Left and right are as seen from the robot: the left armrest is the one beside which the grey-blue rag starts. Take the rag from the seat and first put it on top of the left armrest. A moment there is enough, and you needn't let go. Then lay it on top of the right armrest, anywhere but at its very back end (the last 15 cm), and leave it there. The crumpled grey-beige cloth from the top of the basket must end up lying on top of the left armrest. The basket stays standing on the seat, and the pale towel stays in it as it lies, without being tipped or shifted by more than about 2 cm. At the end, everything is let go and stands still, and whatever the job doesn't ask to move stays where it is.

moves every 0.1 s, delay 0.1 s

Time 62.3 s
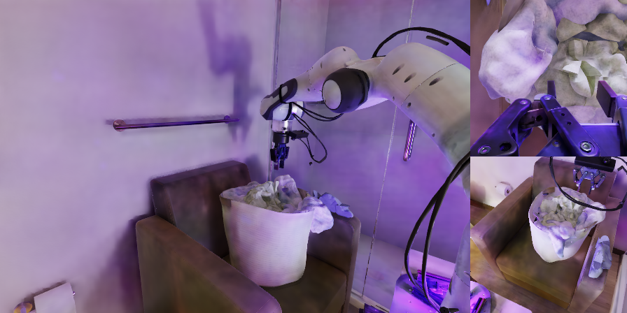C513 R555575509498600495435495424049e580487396

R497502506
R497499505
R497498503
R498497500
R499498499
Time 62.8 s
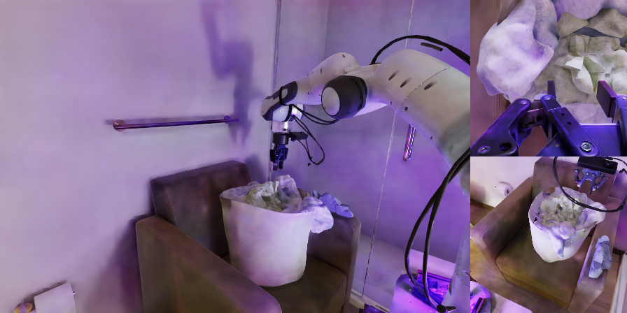C513 R554576511496600495437493423049e581490398

R500499498
R501500498
R501500498
R501500498
R501500498
R501500498
R501500498
R501500498
R501500498
R502501498500495500500
R502502498500489500500
R503504498501479500500
R504505498501472500500
R505506499501467500493
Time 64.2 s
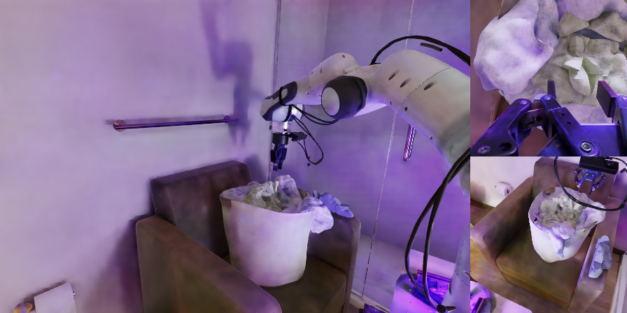C513 R554577511496600494446493416049e581491398

R507506500502465499493
R508507501502463499490
R508507502502463499495
R507507502503462499494
R507507503503462500500
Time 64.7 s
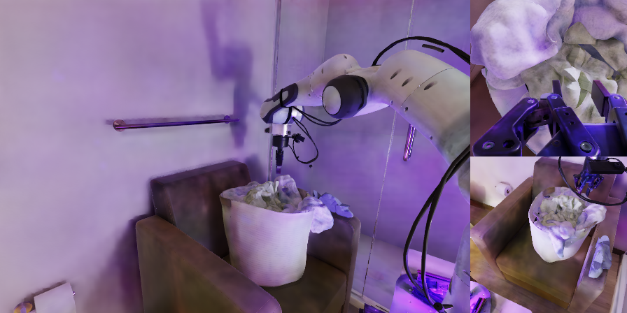C513 R555580509498600493489492401038e582491399

R507508504503462500495
R507507504503462500500
R507507504504462500495
R506507504504462500500
R506506503504464500495
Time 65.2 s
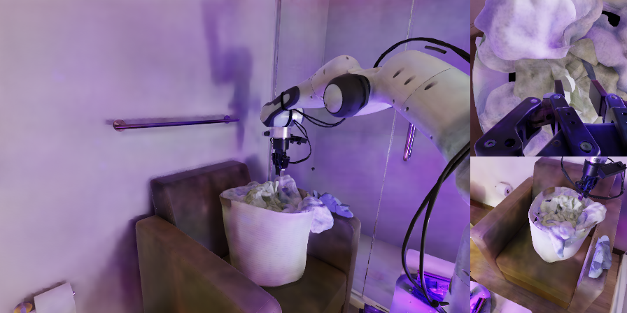C513 R557583509501600494535494406030e583491399

R506504502503466500500
R505501502503472500500
R505499502503477500500
R504498502503485500500
R504497502502491500500
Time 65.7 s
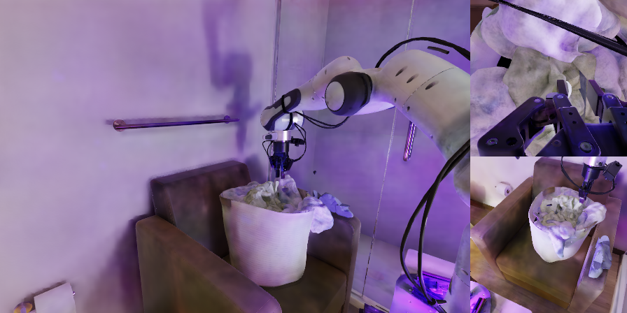C513 R557586509502600495561495421028e584491399

R503497502502495500500
R503496502502496499500
R503496502502497499500
R503496502502497499500
R503497502502498500500
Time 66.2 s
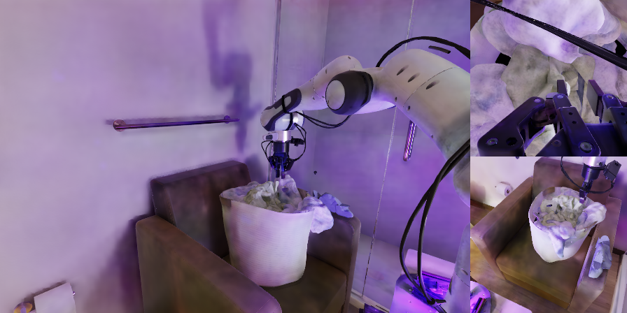C513 R558585509503600496565495424028e584490399

R502498501
R502499501
hold
hold
hold
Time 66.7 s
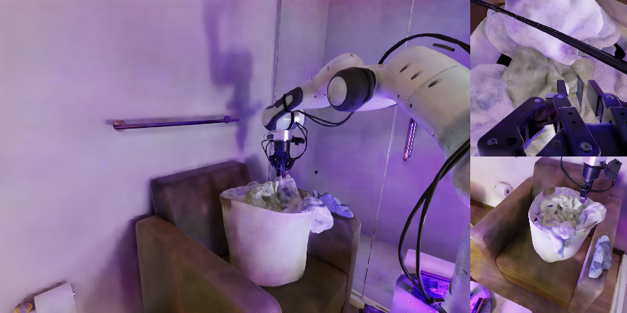C513 R558585509502600497566496425028e585488399

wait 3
R497507501503500502500
R495513501505500505500
R494518499506500506494
R494519496505500506494
R494517493503501506500
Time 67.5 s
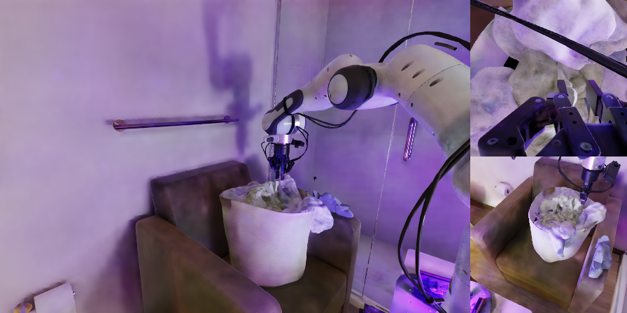C513 R557589511500600503567502425025e585488398

R494514492501501505500
R494513493500501504500
R494512494500501504500
R494513495499501503500
R493514495499501503500
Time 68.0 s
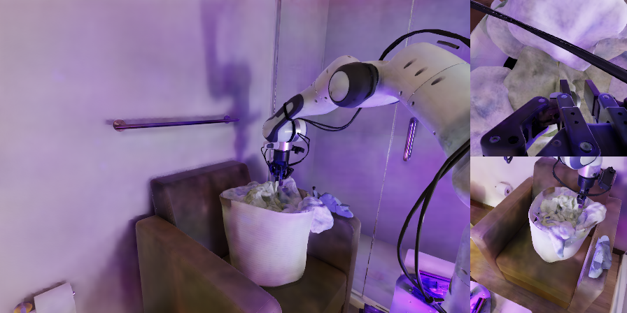C513 R556595509498600506567506426022e585487398

R494510497499501503500
R495507499500501503500
R496505501500501503500
R496503501500501503500
R496502501499501503500
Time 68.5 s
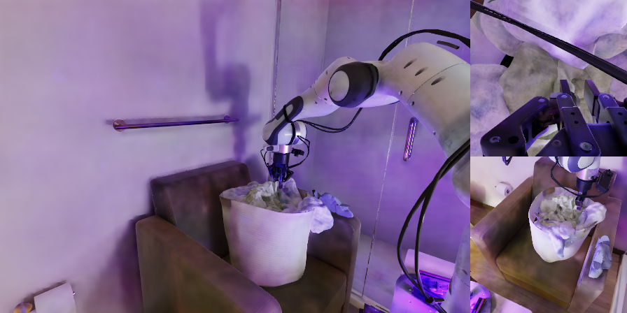C513 R555597508498600506567506426022e585487398

R496502501499501503500
R497502502
R499502502
R500502502
R500502502
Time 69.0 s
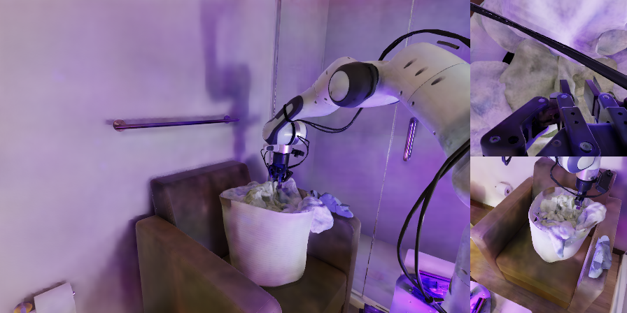C513 R554597508495600505566507425022e585487398

R500502502
R500501502
R500501503
R500500503
R500500502
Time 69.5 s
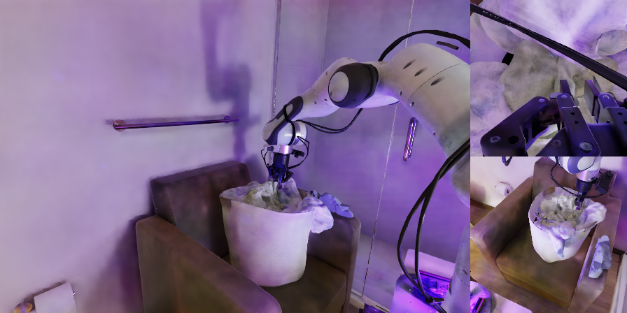C513 R555598508495600505566507425022e585487398

hold
hold
R499499500500500499487
R498499500500500499487
R499499500500500499480
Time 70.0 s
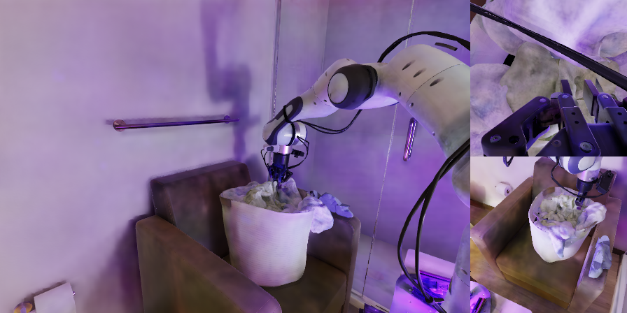C513 R554598509495600506566508425011e585488398

R499500499499500500489
R500500498499501500490
R500500498499501500490
R500500498499501500490
hold
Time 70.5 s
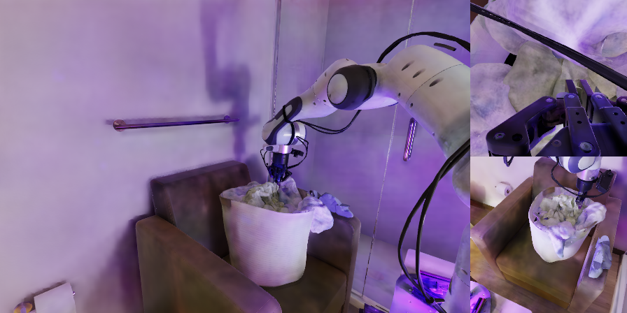C513 R554598509495600506566507426010e585488398

hold
hold
hold
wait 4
R497492497
R494484494
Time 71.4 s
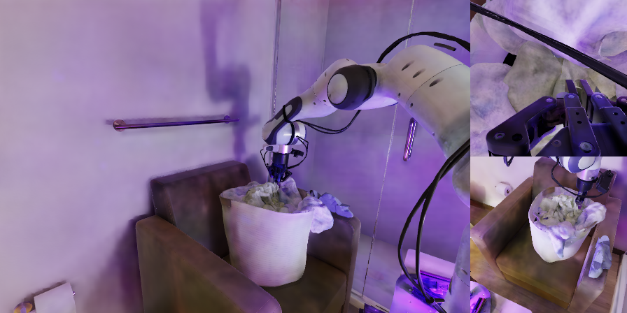C513 R554598509495600505566507425010e585488398

R492475490
R489468486
R489464483
R489463480
R490461476
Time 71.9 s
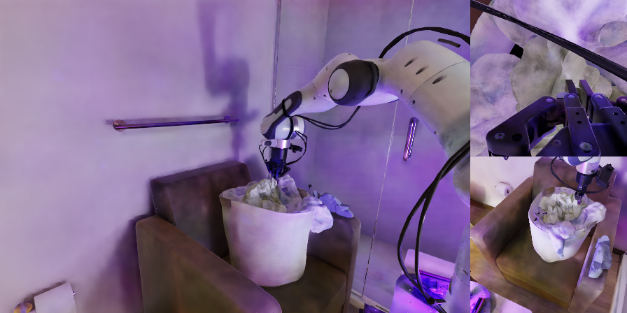C513 R551591508495600505565507425010e584485396

R490459472
R490456469
R493454466
R496452467
R500451468
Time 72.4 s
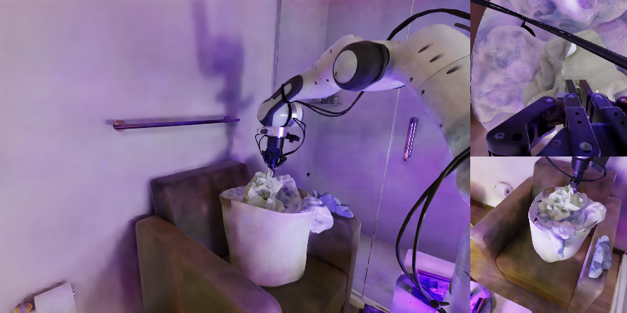C513 R544575502493600505565508425010e584475390

R502448471501499497491
R504446473501499497491
R504443475501499496491
R505442477501499496491
R505444480501500496491
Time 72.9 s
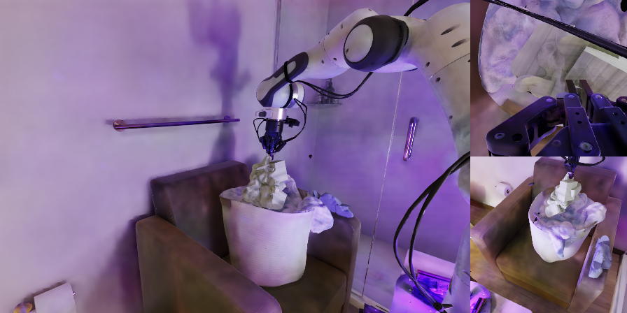C513 R541556495493600504565508425010e585466382

R505446482502500497491
R506455487502500497491
R506463490502500496491
R507477493502499496491
R507488496502499496491
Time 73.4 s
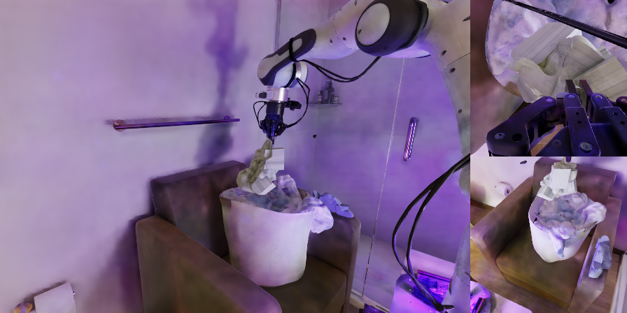C513 R540541491492600504565508425010e587461377

R507495498502500496491
R507497499501500496491
R507497499501500496491
R505497499501500497491
R503497499
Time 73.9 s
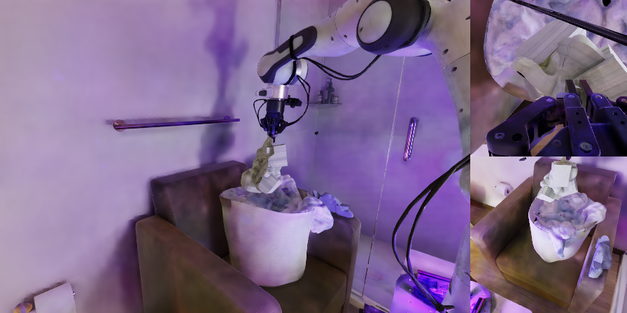C513 R542539491495600505566507425010e587460376

R502497499
R502498498
R501499498
hold
R501501499
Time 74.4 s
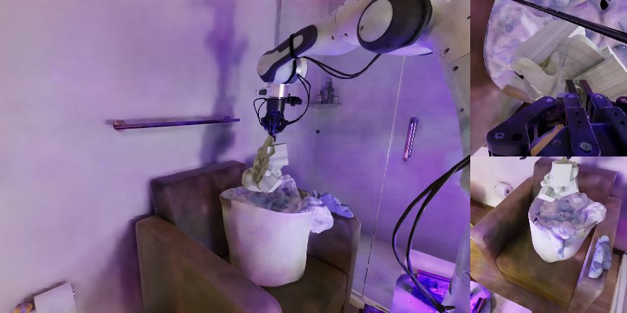C513 R542538491496600505566507425010e587460376

R500502499
R500502499
R500502499
hold
hold
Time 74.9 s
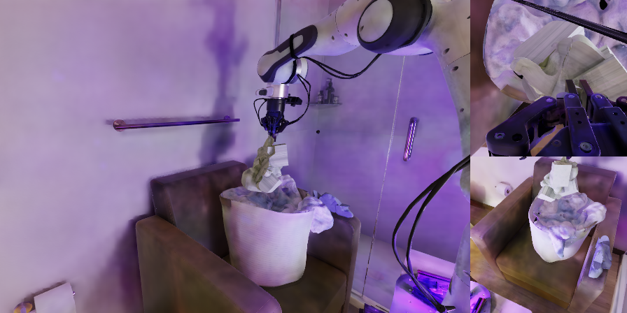C513 R542538490496600505566506425010e587460375

hold
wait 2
R494491495501502501491
R488483490501504501491
R481475484501508501491
R476471479500510500491
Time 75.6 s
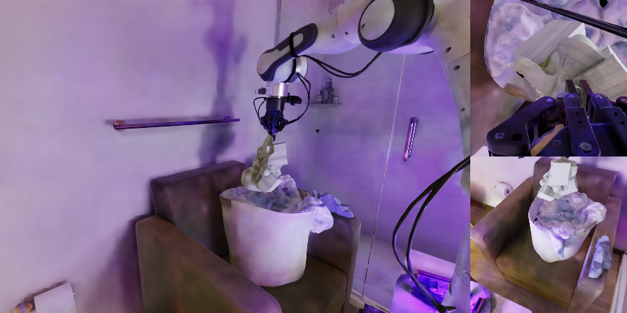C513 R540535489495600506563508423010e587459374

R473474474499513500491
R471478472499515499491
R465486469500518499491
R461493466500521499491
R457498462499523499491
